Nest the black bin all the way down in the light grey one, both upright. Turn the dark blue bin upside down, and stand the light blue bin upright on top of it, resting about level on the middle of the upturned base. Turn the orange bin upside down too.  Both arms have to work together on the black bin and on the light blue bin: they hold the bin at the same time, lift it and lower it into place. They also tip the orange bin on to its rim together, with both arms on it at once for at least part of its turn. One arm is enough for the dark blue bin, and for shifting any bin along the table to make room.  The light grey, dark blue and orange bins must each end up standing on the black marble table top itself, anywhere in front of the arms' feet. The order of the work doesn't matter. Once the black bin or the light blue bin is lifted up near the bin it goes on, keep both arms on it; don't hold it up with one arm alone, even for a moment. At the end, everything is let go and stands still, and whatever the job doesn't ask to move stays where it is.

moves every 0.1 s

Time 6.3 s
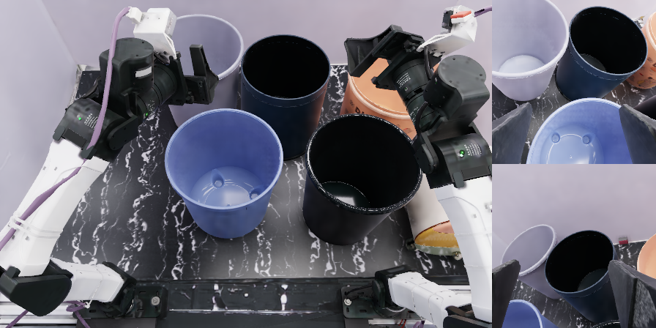C559 R552620383476493597587543525088 L473637381541530586591477465088

R508511497497499496500 L511507493498502503500
R517522493494499493500 L522514485496503507500
R522528491492499491500 L527518482495503508500
R523534487490498489500 L530521480494503510500
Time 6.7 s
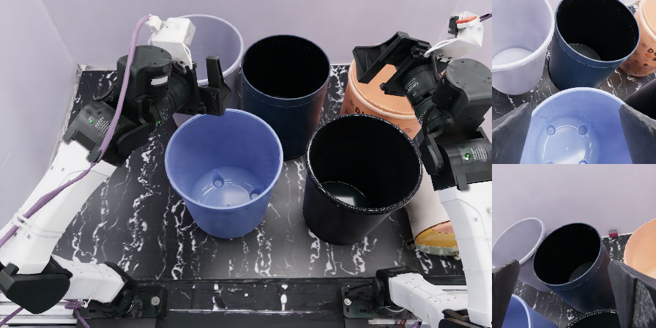C559 R558625382477499597589541521088 L480641376544535582590480460088

R520536486490496488500 L525521483495500511500
R518536487490495488500 L520517485496499510500
R519538487490495487466 L522514483497499510462
R519538486489495487466 L521511482497499509462
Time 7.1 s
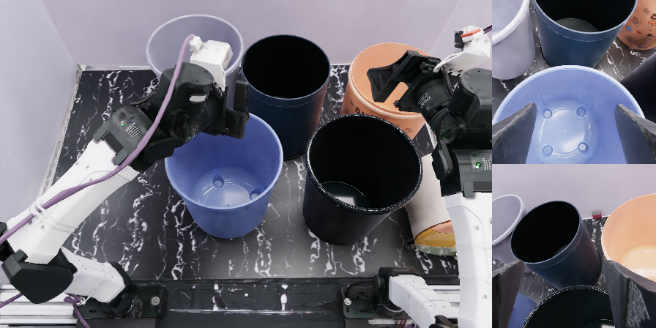C559 R565634379477511597592534518068 L490650370544547577589488456065

R517535487490495488475 L520507483498499508472
R518536486490495488489 L521507482498499508488
R518537485490494488490 L521509482498498508490
R518536486491494489493 L519508483499498507493
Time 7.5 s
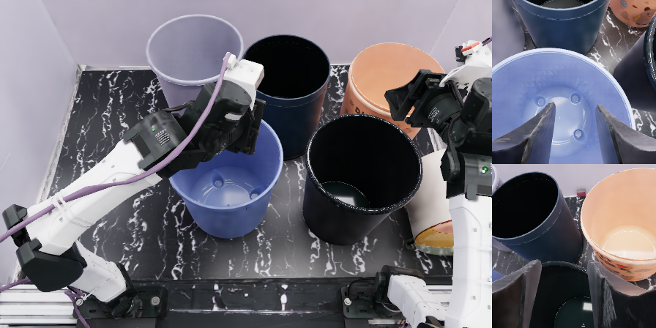C559 R573644375477523595595527516045 L499656363542555572588495452041

R518536485491494489500 L520510482499498508500
R517534485491494489500 L518510483499498507500
R516532486492494490500 L518507485500498506500
R510523489494494492500 L511502491501497504500
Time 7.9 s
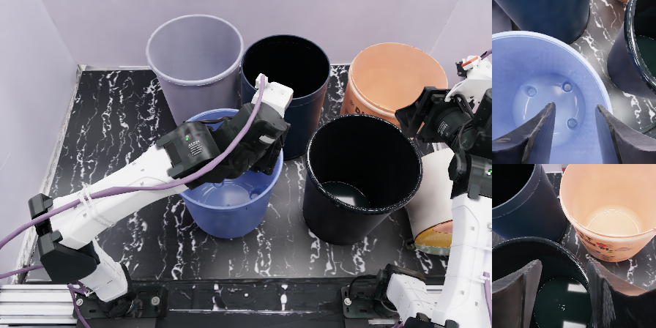C559 R579653372478533592597520516045 L507663356540561568586501449040

R507521490495494493500 L508500493501497503500
R506518491496495494500 L506496495502497502500
R507518492496496495500 L507496494502497502500
R507517493496497496500 L507496494502498502500
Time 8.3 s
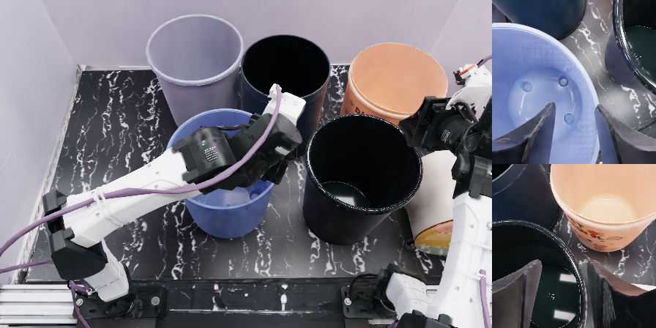C559 R582658370478538590597516518045 L510666352538564567585504448040

R505513494497497496500 L505496496502497502500
R504511494497497497500 L503495498502497501500
R504511495497497497500 L503494499503497501500
R504512495497497498500 L503494499503497501500
